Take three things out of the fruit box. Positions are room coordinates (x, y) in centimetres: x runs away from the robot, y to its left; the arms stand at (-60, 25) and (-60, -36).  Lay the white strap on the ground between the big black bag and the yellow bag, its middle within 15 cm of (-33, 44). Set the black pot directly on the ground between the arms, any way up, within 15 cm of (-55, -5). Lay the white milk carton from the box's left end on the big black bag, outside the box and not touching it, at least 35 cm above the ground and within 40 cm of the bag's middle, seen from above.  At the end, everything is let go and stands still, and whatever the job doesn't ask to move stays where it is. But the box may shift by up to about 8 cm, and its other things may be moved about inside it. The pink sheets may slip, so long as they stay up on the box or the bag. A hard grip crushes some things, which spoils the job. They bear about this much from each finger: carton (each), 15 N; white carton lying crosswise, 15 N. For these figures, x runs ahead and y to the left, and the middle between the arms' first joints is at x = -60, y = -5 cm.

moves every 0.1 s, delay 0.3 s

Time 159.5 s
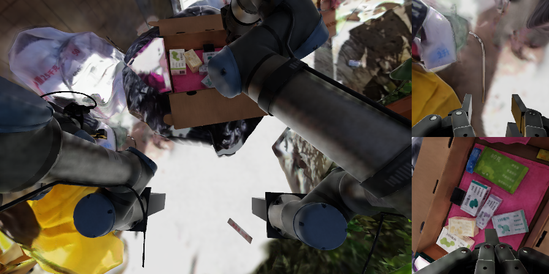C574 R515625366487592536547538420000 L380694305500599510600499509046

R442532533496515510500 L501426503501500501500
R443536532497513509500 L505428505502499501500
R447540528498510506500 L513437511503498501500
R449543526498508505500 L520446516504498500500
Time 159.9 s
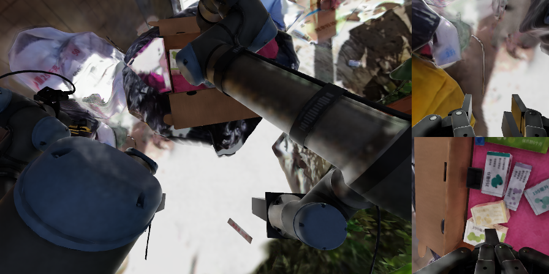C574 R496634377482592535525539411000 L380671305499599510600500509046

R459540521499504502500 L531460524506498501500
R465536517 L537468529508497501500
R478524509 L539482531508496501500
R485516506 L535489529508496501500
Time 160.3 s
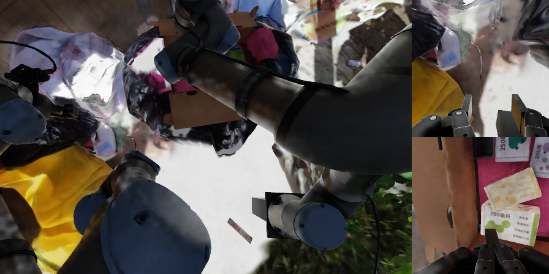C574 R477648388479591535508537408000 L384647308498599513599500511046

R494507503 L526496521505498501500
R496504502 L518499514504499500500
L508500506
L503499503
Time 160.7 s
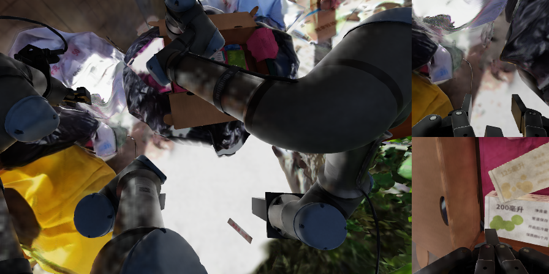C574 R467658392479591535506537407000 L398639319496597523599500516046

hold
hold
hold
R499501503501500501500
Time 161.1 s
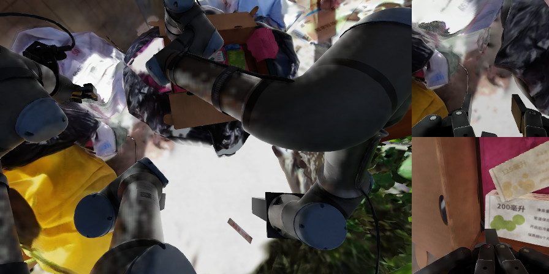C574 R466659393479591535506537407000 L402639322496597526599500516046

R498503505502499501500
R497509513506498502500
R497514518509497503500
R497517520509497503500
R497517517508497502500
R499518511505498501500
